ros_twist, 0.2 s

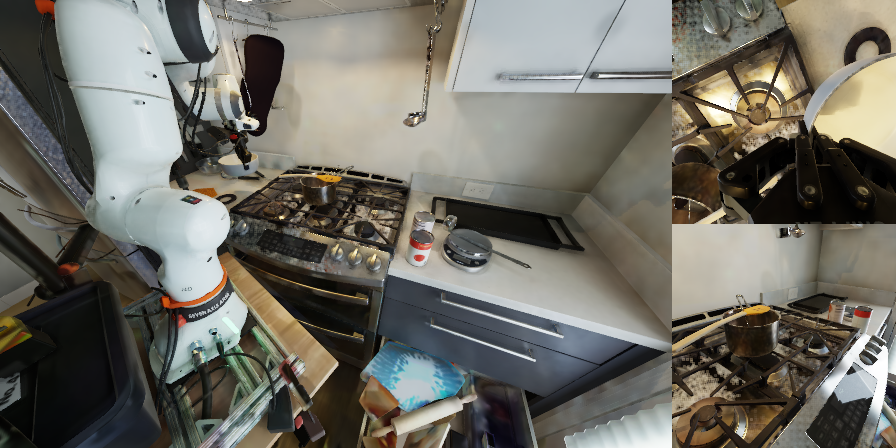R 385 486 215, 1 9 -100, 8 99 9, 6. Camera -13 -456 570, 58 56 -59, 68 -73 -2

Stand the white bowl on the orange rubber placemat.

twist: {linear: {x: -0.063, y: 0.121, z: -0.041}, angular: {x: -0.01, y: 0.00, z: 0.06}}
gripper: {position: 0.000}
